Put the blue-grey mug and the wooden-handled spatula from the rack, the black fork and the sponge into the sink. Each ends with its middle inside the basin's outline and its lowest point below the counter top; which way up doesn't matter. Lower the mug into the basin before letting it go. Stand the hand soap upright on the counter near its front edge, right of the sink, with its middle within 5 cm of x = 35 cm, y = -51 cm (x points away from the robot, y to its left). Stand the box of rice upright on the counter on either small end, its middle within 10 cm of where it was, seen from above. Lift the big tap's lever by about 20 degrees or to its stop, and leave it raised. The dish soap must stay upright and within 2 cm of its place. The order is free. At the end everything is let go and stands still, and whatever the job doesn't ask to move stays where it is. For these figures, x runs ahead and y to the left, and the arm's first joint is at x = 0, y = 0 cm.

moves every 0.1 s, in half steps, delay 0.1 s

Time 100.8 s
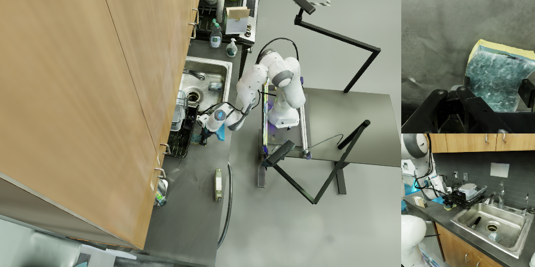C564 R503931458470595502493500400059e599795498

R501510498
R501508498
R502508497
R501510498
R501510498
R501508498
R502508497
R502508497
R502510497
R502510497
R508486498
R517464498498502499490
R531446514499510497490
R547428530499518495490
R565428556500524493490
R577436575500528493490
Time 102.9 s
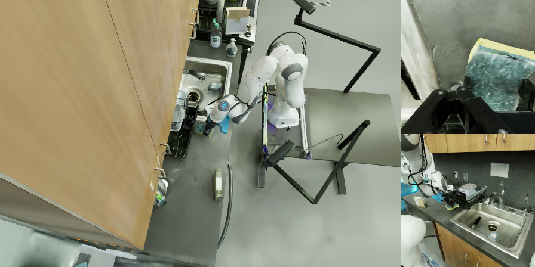C564 R512921475474596508470500405059e612787505

R570472603497532494490
R564472602498534492490
R559472601498534492490
R553472600498536492490
R549474600495536493490
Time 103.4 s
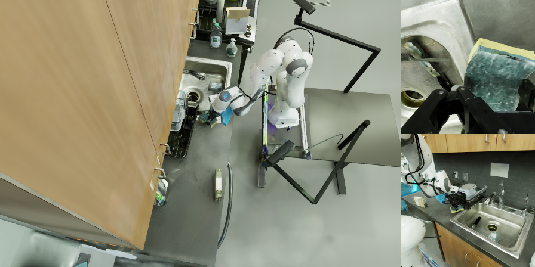C564 R518919493479597512451500413059e619785510

R545476598495536493490
R542480598495538493490
R539486596495538493490
R535490594495538493490
R531502590495538493490
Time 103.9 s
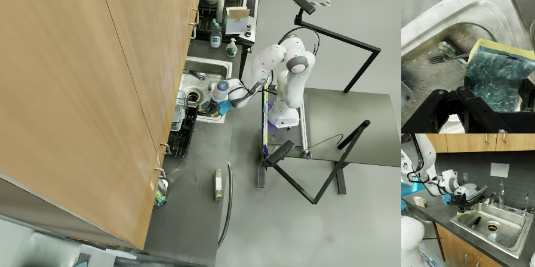C564 R520918512485598515432501427059e622784513

R524510586495538493490
R518528577496536491490
R510544571496534491490
R501562558496530491490
R492572551495526493490
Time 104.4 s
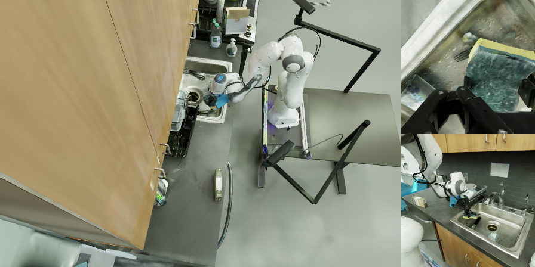C564 R522924528492598517418503443059e617786515

R486582540494522494490
R483588537496520495490
R483588529495518497490
R486584524497516498490
R488562516497512498490
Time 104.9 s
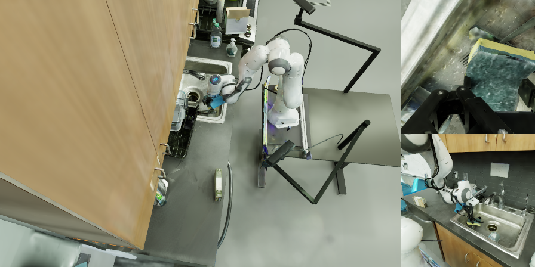C564 R520938535496598517413505452059e603791515

R492550514497508498490
R492540509496506500490
R495534509496506500490
R499524506496504500490
R500520504496504500490
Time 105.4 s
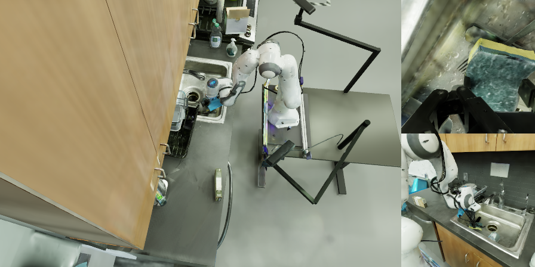C564 R518948537498598517411506454059e593796515

R501516503495504501490
R502514501495504501490
R503514502
R504508500
R504508500
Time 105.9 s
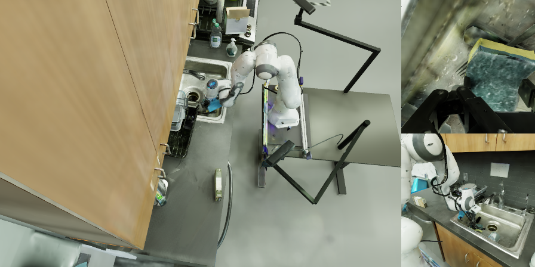C564 R518953538497599517411505455059e589799515

R503510502
R503506499
hold
hold
R503494499496504500522
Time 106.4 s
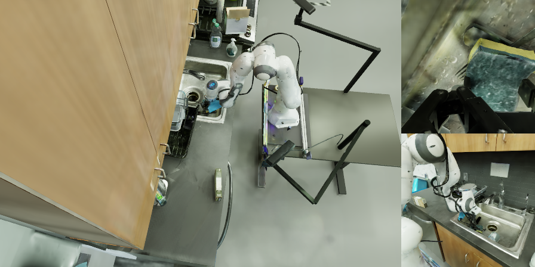C564 R517955538497599517411505455059e588800515

R504494498496504500522
R504494498496502500522
R505494496498498499514
R505494499
R505492499
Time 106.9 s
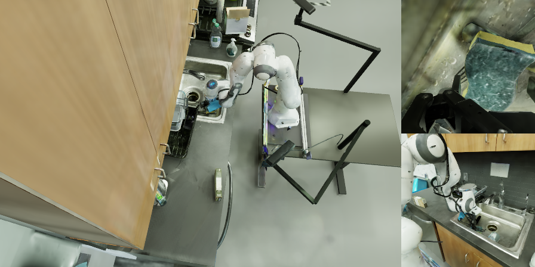C564 R517955538497599516410505457081e587800515

R505492499
R505492499
R505494499
R507496500
R510498499
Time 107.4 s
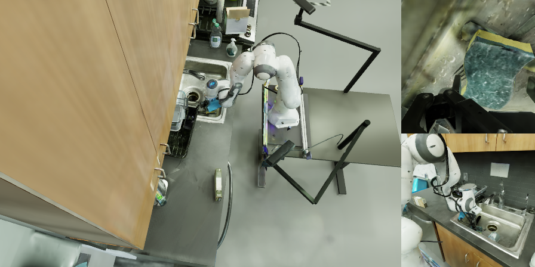C564 R517954538497599516411504456080e588800515

R508500498
R505500499
hold
hold
hold
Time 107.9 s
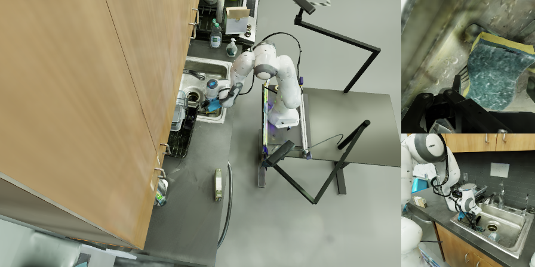C564 R518954538498599516410505456080e589799515

hold
R499480497
R501462494498502499500
R503440488496502500500
R505426484493502500500
R513416473487504499500
R522414466483506497500
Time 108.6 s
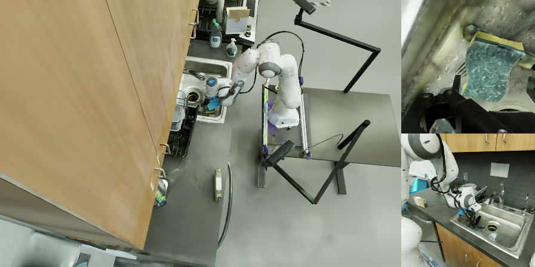C564 R518947536499599513410505457080e594796515

R528418456479506497500
R532424449479508497500
R536434442476508498500
R537440436476508498500
R535448432476508498500
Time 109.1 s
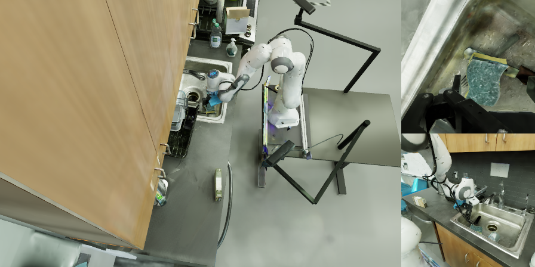C564 R523932526502600499408502460080e608789516

R533450431479508497500
R527456430479508497490
R523458428479510497490
R519462423479510497492
R516466421480510498500
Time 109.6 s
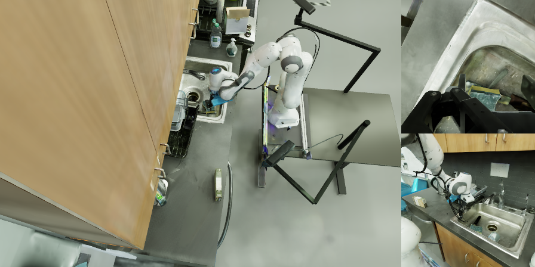C564 R529922510505598482406499465070e619785514

R511468416480508498500
R510472415480508498500
R506474413481508496500
R503476414483510497500
R501478415483510497500
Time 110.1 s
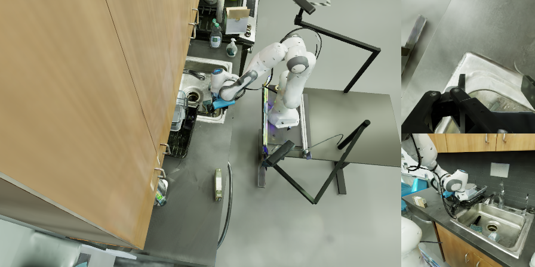C564 R532917495507595470405497469070e623784513

R499478414483510497500
R497480413483512497500
R495480414484512495500
R493480413484512495500
R490480413482512494500
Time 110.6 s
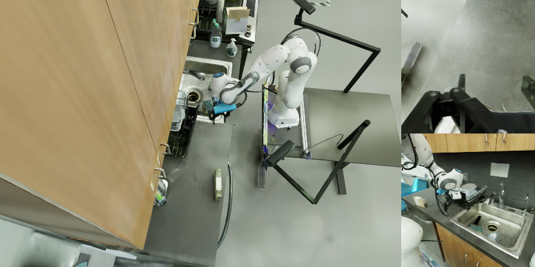C564 R534913477507591458404495472070e625784511

R487480411482514494500
R483480409482514494500
R483484409483512493500
R481486408483512493500
R479488409483512493500
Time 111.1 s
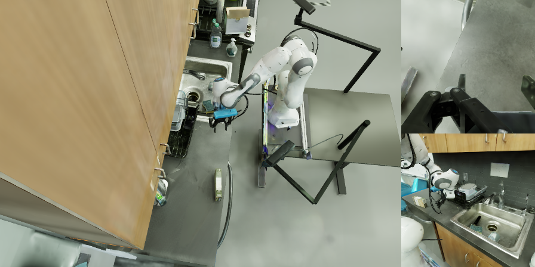C564 R535909460507584447403493477070e626784510

R477492408483514490500
R475498407483514490500
R473500406483514490500
R473504406483512490500
R472504405480512491500
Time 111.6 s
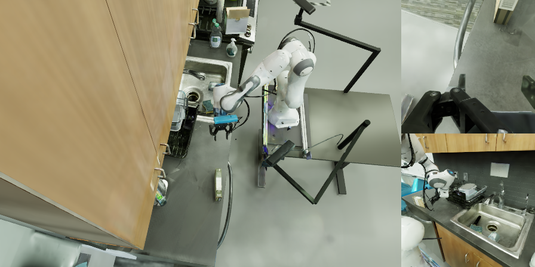C564 R535904443506577436402493483070e624784508

R471506407480512491500
R471508407479512492500
R471512407477512491500
R472514405477514491500
R472518408475514490500
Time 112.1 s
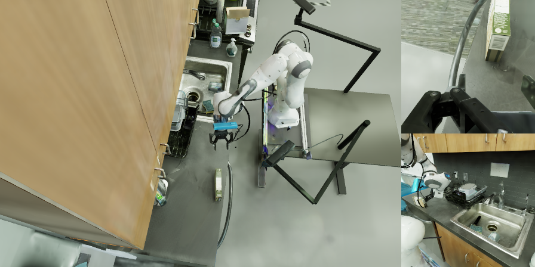C564 R535901423505564423401495490070e619786504

R473522415476514489500
R474524437483510490500
R475528447486510492500
R474530453488508493500
R477530456488508493500
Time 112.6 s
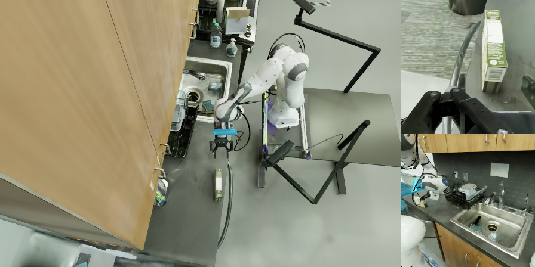C564 R534900411502552415400497495070e614788501

R478530466492506493500
R478532474495506493500
R479532476497506494500
R481532477499506495500
R482534476500504493500
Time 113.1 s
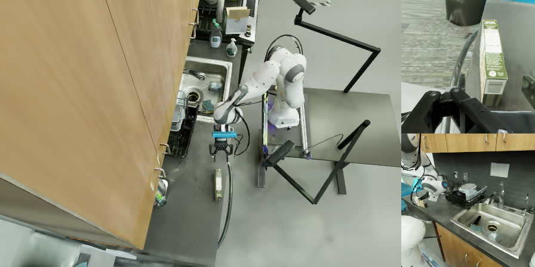C564 R534901406502548412400497497070e610789500

R483534481501504494500
R481534482501504494500
R481536482503504495500
R480534486503504495500
R481532489503506495500
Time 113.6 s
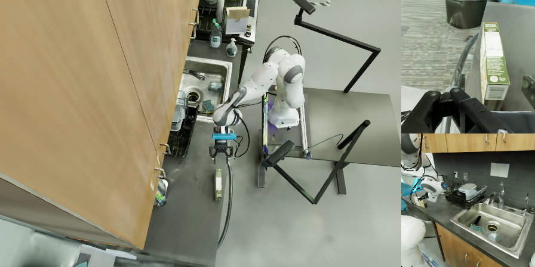C564 R534902403502546411400498496070e608790499

R481532493503506495500
R481532496505506496500
R483530497505504496500
R483530497505504496500
R483528497505504496500
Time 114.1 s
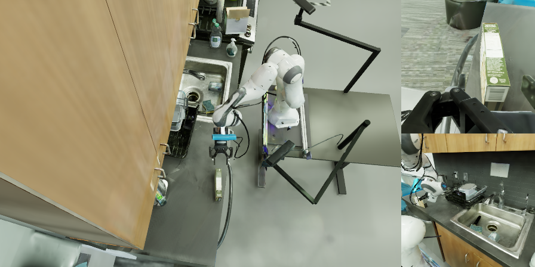C564 R533903403502546411400498497070e607791498

R485522498505504496500
R489512498
R495502501
R499496502
R501494503
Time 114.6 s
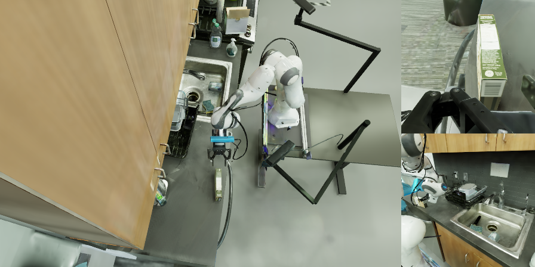C564 R531907402501548412400500499070e604792497

R503494502
R505496503
R505496503
R505496503
R504496505
R504496505
R504496505
R505498503
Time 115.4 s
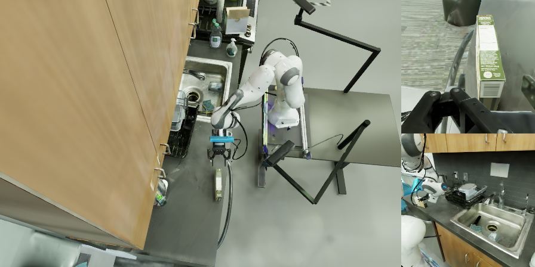C564 R531906402501548412400500499070e604792497

R507500504
R507502504
R505502503
R503502502
hold
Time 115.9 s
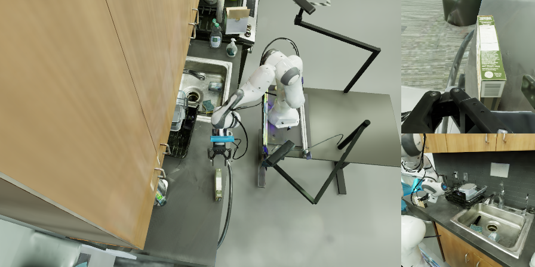C564 R531906402501548412400500499070e605792497

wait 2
R497510482
R493520464
R493520464
R488526454
R482530451
R479532449
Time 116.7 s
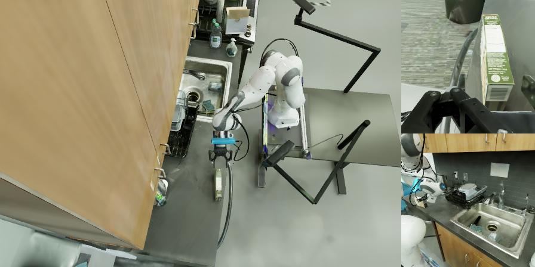C564 R533908399502549413400500497070e605792496

R478528455
R478526457
R479522460496504500500
R480522463495504501500
R480522463
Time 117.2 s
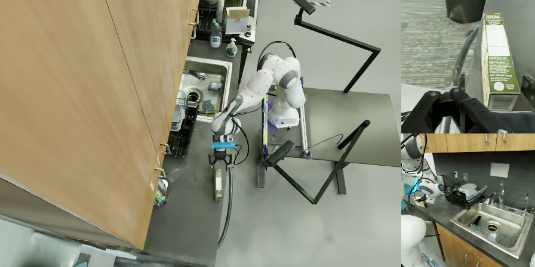C564 R533910394503550413400501498070e601794493

R481520468
R481520468
R481520468
R480518470
R480516475
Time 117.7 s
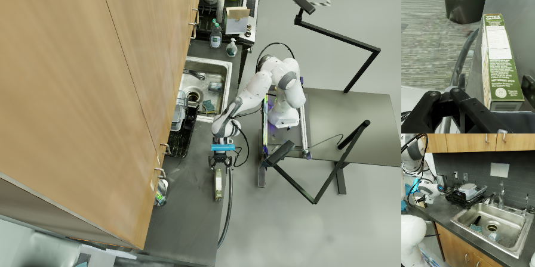C564 R533912392502549413400501498070e600796492

R481514477
R482514480496502502460
R483514481496502502460
R486512485496502502460
R490510490497500501460
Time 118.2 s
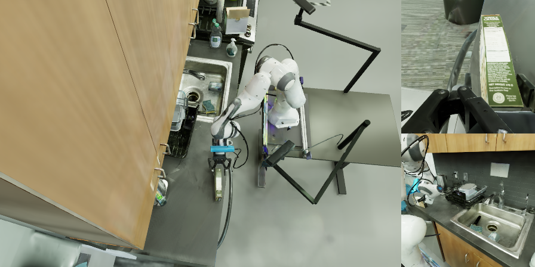C564 R531913389501549413400500499047e598797491

R493506496497500501460
R498502499500500500464
R503502502500500500470
R505502503500500500471
R505502503500500500471
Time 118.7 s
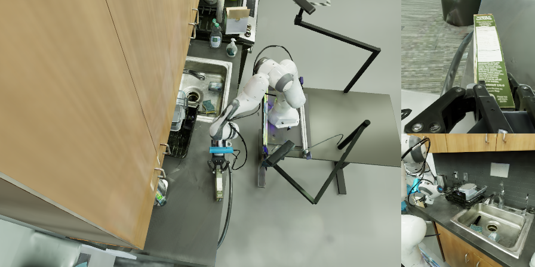C564 R530914388501548412400500499029e597798490

R505502503500500500471
R505502503
R505502503
R505502503
R505502503
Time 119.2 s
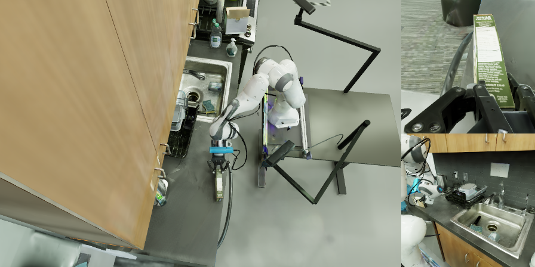C564 R530914388500548412400499499029e597798491

R505502503
R505502503
R505502503
R505502503
R505502503
R505502503
R505502503
R505502503
R505482503502492504490
R505462503503486511490
R505450503506476522490
R502438504508468530490
R499432502507464536490
R496430500506462541490
R492432498506460541490
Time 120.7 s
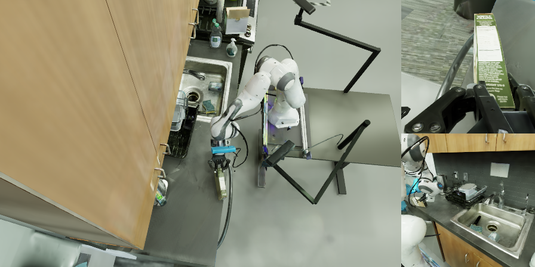C564 R532910389508554416403484481029e599796491

R490434497505460540490
R490436494505460540490
R491438492505460540490
R492440493505460540490
R491440495505458540490
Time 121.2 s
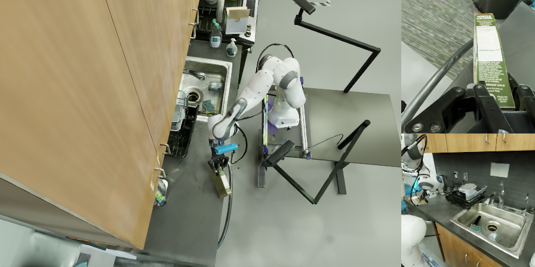C564 R533906389514561422418463457029e602795492

R493438496506458541490
R490436497506460541490
R492434498506460541490
R491434499506460541490
R490434501506460541490
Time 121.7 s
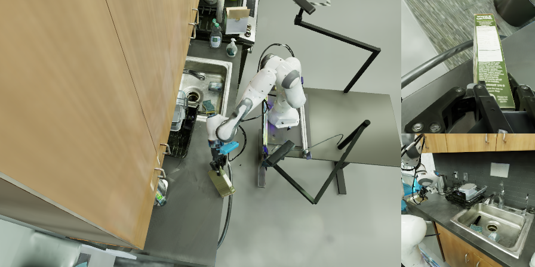C564 R533901389517568429442448437029e604793492

R487436502507460539490
R486438504507460539490
R485440505507460539490
R483444506507460539490
R482446508509460540490
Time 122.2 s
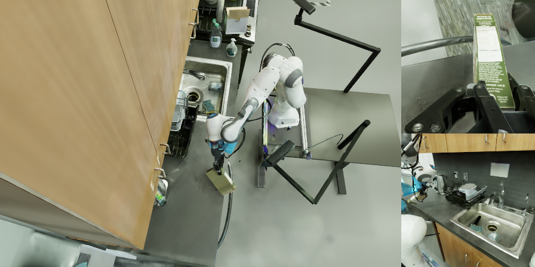C564 R533896389516576437473442423029e607792493

R479448509508460542490
R477450508508460542490
R473454507508460542490
R469456510508462542490
R464460509507462543490
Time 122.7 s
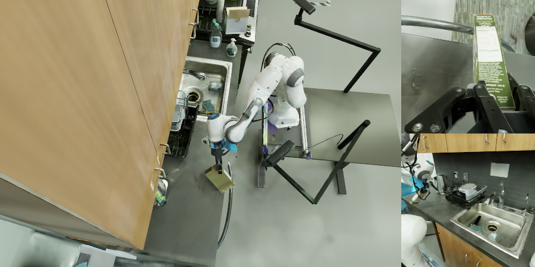C564 R532894391514582444504443418029e608791493

R462462510509462544490
R460468509509462544490
R461470507509464544490
R464472507508464546490
R468474507508462546490
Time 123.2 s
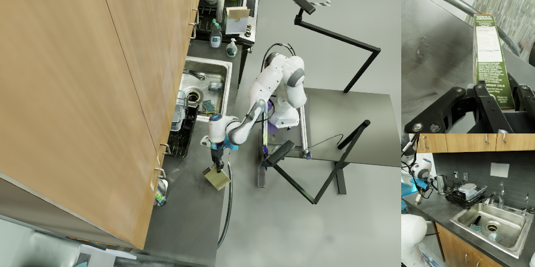C564 R528894392506587451537452421029e609791493

R473480507508462546490
R477482508509462544490
R482482508509464544490
R482480508509464544490
R484480507508462546490
